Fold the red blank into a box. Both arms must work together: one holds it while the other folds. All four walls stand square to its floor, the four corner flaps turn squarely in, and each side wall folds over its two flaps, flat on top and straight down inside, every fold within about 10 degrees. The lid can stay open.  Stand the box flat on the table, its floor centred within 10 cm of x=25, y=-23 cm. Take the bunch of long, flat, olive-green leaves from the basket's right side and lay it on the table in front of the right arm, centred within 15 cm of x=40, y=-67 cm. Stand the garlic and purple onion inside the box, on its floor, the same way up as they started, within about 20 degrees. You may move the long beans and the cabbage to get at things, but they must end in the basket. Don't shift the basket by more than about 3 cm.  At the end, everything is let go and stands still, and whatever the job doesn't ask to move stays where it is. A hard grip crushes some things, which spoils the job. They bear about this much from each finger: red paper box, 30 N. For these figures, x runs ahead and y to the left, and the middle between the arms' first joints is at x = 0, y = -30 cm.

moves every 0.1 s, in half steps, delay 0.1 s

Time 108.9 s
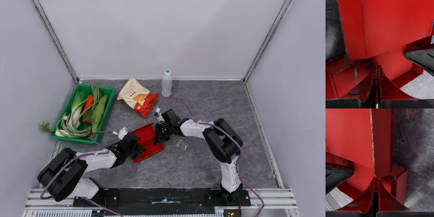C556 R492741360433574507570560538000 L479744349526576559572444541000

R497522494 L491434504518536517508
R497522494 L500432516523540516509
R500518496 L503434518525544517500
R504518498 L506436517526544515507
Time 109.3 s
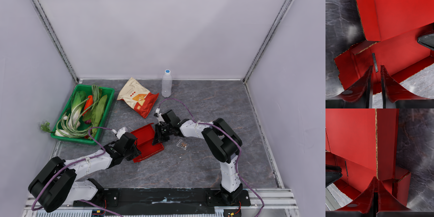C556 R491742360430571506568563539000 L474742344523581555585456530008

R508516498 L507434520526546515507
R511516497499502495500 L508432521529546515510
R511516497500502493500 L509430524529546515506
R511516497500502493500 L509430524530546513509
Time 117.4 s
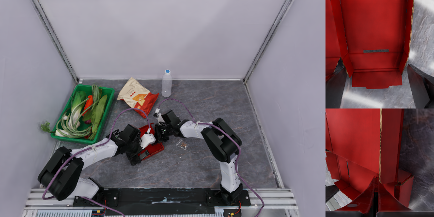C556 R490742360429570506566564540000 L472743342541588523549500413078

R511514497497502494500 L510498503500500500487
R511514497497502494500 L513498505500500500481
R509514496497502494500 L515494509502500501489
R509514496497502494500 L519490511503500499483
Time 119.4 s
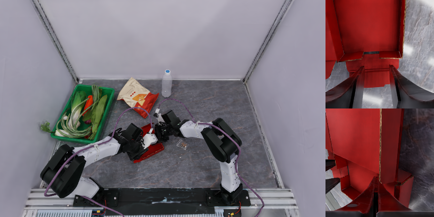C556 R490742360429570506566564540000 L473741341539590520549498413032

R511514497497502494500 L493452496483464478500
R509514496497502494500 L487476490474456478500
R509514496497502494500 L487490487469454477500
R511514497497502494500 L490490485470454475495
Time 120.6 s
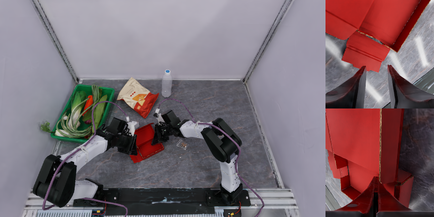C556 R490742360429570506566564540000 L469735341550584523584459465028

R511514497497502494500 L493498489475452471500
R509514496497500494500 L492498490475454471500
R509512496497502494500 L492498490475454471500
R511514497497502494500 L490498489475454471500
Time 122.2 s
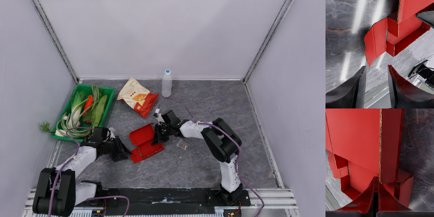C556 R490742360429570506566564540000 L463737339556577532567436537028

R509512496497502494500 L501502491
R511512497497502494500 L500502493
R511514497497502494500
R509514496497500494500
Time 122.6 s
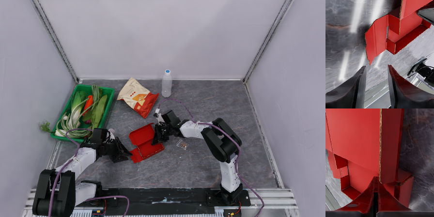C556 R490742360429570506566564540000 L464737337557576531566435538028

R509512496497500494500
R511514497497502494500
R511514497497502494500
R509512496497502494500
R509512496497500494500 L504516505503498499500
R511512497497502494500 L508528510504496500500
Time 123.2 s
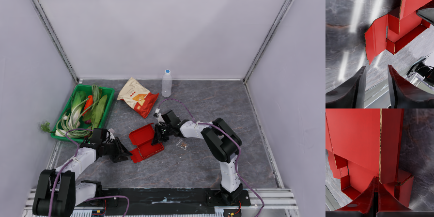C556 R490742360429570506566564540000 L464737338557576532566435537028

R511514497497502494500 L511536513504496500500
R511514497497502494500 L509526512
R509514496497500494500 L510520515
R509514496497500494500 L509518512501496503500
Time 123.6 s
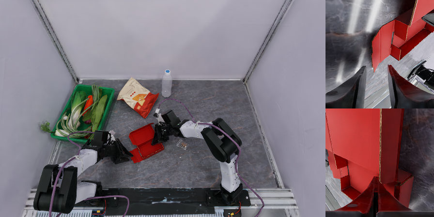C556 R490742360429570506566564540000 L464741338558575533564433538028

R511512497497502494500 L512518512
R511514497497502494500 L513516510497498505500
R509512496497500494500 L514512511499498506500
R509514496497500494500 L515508509499500506500
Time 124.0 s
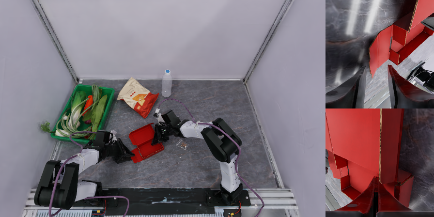C556 R490742360429570506566564540000 L466742339558574534563433538028

R509512496497502494500 L517508510499502506500
R511512497497502494500 L513508510
R511512497497502494500 L509504512
R509512496497500494500 L504500514503500506500
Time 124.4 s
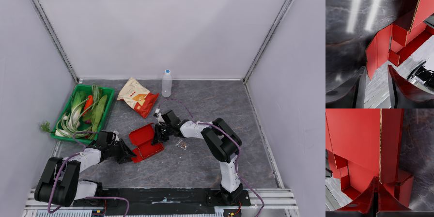C556 R490742360429570506566564540000 L469743338558575532564434539028

R509514496497500494500 L501502514503500506500
R511514497497502494500 L501502514503500506500
R511514497497502494500 L501502514501500505500
R511512497497500494500 L502500513
R509512496497500494500 L499502509
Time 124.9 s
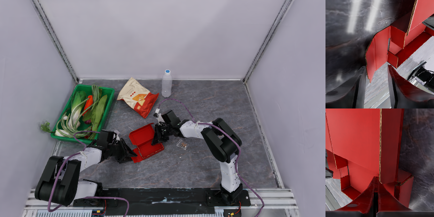C556 R490742360429570506566564540000 L469743339558575532565434538028

R509512496497502494500 L500502504
R511514497497502494500 L499500502
R509514496497500494500
R511514497497500494500
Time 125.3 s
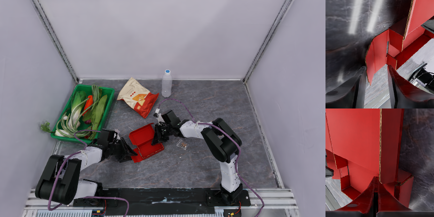C556 R490742360429570506566564540000 L469743340557576532565435538028

R511514497497502494500
R511514497497502494500
R511512497497500494500 L488512488491496507473
R509512496497500494500 L478524478483490513473
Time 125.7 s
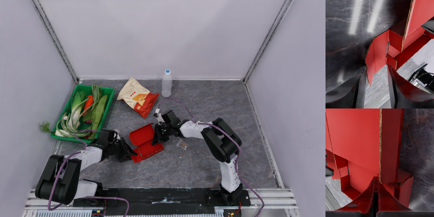C556 R490742360429570506566564540000 L469743340556576532566435538023

R511514497497502494500 L483516478480492523483
R511514497498502492500 L491502481478494526500
R511514497498502492500 L492494482473494533500
R511514497498502492500 L490492485472494535500
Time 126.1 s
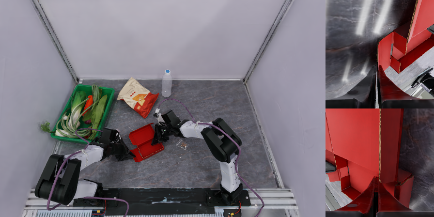C556 R490742360429570506566564540000 L468744340549582530571443540001

R511514497497502494500 L492490486472492535500
R511514497497502494500 L492494486472492535500
R511514497498502492500 L494494487472492535500
R511514497498502492500 L494494487472492535500
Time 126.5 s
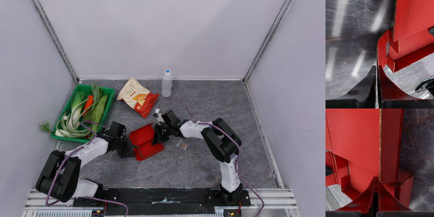C556 R490742360429570506566564540000 L469741341536591522579458544001

R511514497498502492500 L494492487472494535500
R511514497497502494500 L495492485472494535500
R511512497497502494500 L495492485474494536500
R511514497498502492500 L493494484474494536500
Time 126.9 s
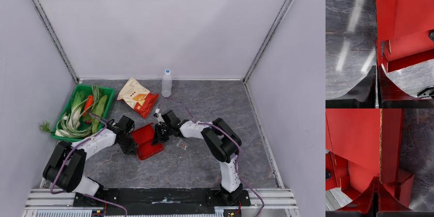C556 R490742360429570506566564540000 L471739342522597514585474547001

R511514497498502492500 L491494483473494538500
R511514497498502492500 L491494483473494538500
R511514497497502494500 L491492483473494538500
R511514497497502494500 L491492483473494538500
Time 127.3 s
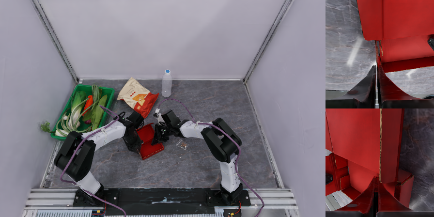C556 R490742360429570506566564540000 L474738343506600506587492548001

R511514497498502492500 L490492485477494531500
R511514497498500492500 L494492487482496522500
R511514497498502492500 L495492488489496514500
R511514497498502492500 L501492491491496511500
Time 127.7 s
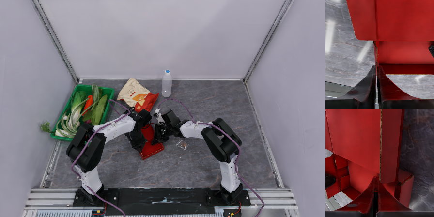C556 R490742360429570506566564540000 L475738344493600498587507548001

R511514497497502494500 L503492495493498508500
R511514497498500492500 L507492500493498508500
R511514497498502492500 L507490500495498504500
R511514497498500492500 L507490500
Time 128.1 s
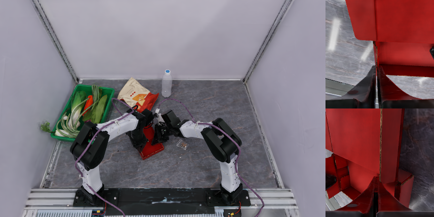C556 R490742360429570506566564540000 L475738344488599495587512548001

R511514497497502494500 L507490500
R511514497497500494500 L507490500
R511514497498500492500 L507490500
R511514497498500492500 L507490500
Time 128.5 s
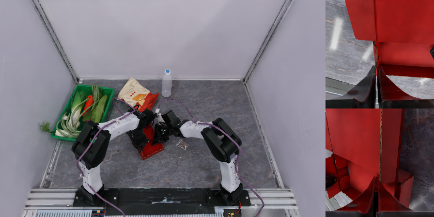C556 R490742360429570506566564540000 L475738344487599494587514548001

R511514497497502494500 L507492500
R511512497497502494500 L507494500
R511514497498502492500 L507494500
R511514497498500492500 L507494500
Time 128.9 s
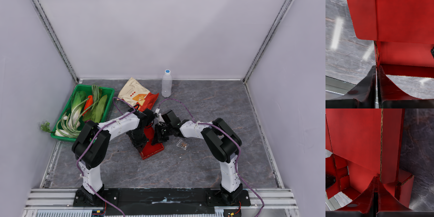C556 R490742360428570506566564540000 L475738344487599494587515548001

R511514497498500492500 L506494501
R511514497498502492500 L506496501
R511514497498502492500 L504496500
R511514497498502492500 L504498500
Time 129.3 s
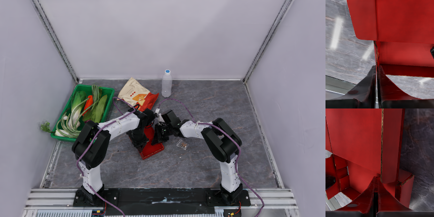C556 R490742360428569506566564540000 L475738344487599494586515548001

R511514497498502492500 L504498500
R511514497498502492500 L504498500
R511514497498502492500 L504498500
R511514497498502492500 L504498500
R511514497498502492500 L504498500
R511514497498502492500 L504498500
R511514497498502492500 L504498500
R511514497498502492500 L504498500
R511514497498502492500 L503498502
R511514497498502492500 L503498502
R511514497498502492500
R511514497498502492500
R511514497498502492500
R511516497498502492500
R511514497498502492500
R511514497498502492500
R511514497498502492500
R511514497498502492500
R511516497498502492500
R511516497498502492500
R511516497498502492500
R511516497498502492500 L498498492496502500518
R511516497498502492500 L496496484491502499518
R511516497498502492500 L498470492499502495523
R509512496499500495500 L479452497505502503509
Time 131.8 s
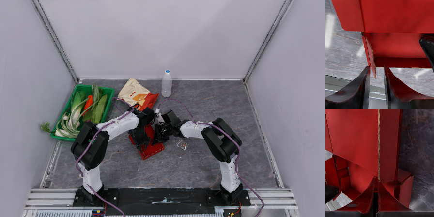C556 R490742360429570506566564539000 L480735345496600495587506549018

R509512496499500495500 L465466493503502511507
R509514496499500495500 L456488488498502520500
R509512496499500495500 L455518485492506521500
R509512496499500495500 L458536484491512523500
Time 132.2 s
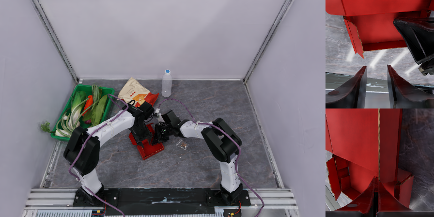C556 R490742360429570506566564539000 L484726348507600504587492549026

R509514496499500495500 L441538474490510524508
R509512496499500495500 L428540469490506524508
R509512496499500495500 L416542462489502526506
R509514496499500495500 L411540459489500526500
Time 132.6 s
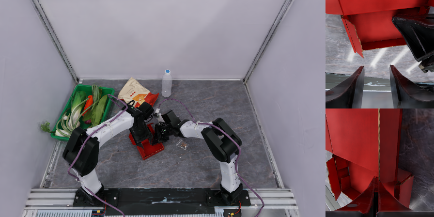C556 R490742360429570506566564539000 L483726347509600504588490547033

R509514496497500494500 L416540465489500526500
R509514496499500495500 L423542466488502528500
R509512496499500495500 L426542468488502528500
R509514496499500495500 L424544467487500530500
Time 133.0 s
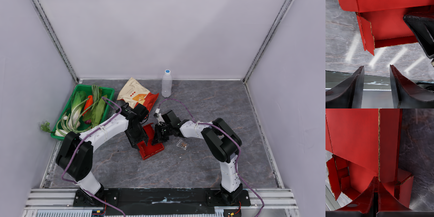C556 R490742360429570506566564539000 L479725344510599505587489548033

R509512496499500495500 L424544467487500530500
R509512496499500495500 L424542467487500530500
R509514496499500495500 L431542471487502530500
R509512496499500495500 L435542473487502530500
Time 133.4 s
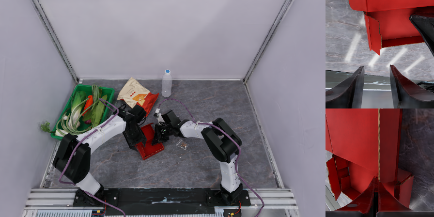C556 R490742360429570506566564539000 L477726343510599505586489549033

R509512496499500495500 L438542475487502530500
R509512496499500495500 L439542473487502530500
R509514496499500495500 L439542473485502529500
R509512496499500495500 L439542473485502529500
R509512496499500495500 L444536476486502527500
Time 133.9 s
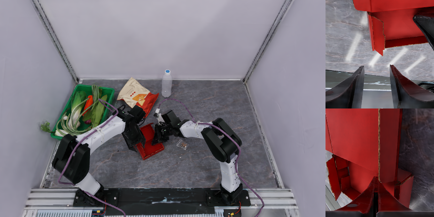C556 R490742360429570506566564539000 L475727342509600504586490549033

R509514496499500495500 L455528482490502524500
R509514496499500495500 L469520489493502519500
R509512496499500495500 L480516495496500514500
R509512496499500495500 L489508498498500508500
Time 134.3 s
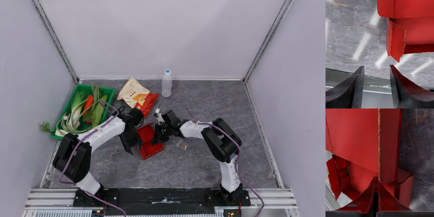C556 R490742360429570506566564539000 L470730340501600500587499549033

R509514496499500495500 L496502500
R509512496499500495500
R509514496497500494500
R509512496499500495500
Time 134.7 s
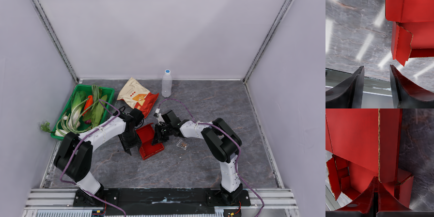C556 R490742360429570506566564539000 L469731340497600499587503548033

R509512496499500495500
R509514496499500495500
R509512496499500495500
R509512496499500495500
R509512496499500495500
R509514496499500495500
R509512496499500495500 L499518502501496498500
R509514496499500495500 L495536504502494497500
R509512496499500495500 L498538503501494498500
R509512496499500495500 L507530509
R509512496499500495500 L526514520505498496500
R509514496499500495500 L534508525505498496500
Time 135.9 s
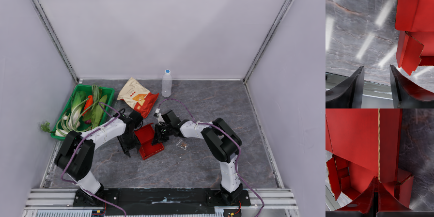C556 R490742360429570506566564539000 L467735339496600497587505550033

R509512496499500495500 L540508526505498496500
R509512496499500495500 L543506530508498495500
R509512496499500495500 L544504531510500492500
R509512496499500495500 L544504531510500492500
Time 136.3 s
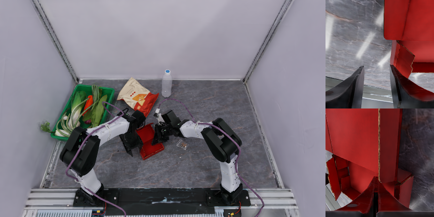C556 R490742360429570506566564539000 L470738341496600496586506550033

R509512496499500495500 L538508530510500492500
R509512496499500495500 L534512525510500492500
R509514496497500494500 L526516515509500493500
R509514496500500493500 L520518509506498494500
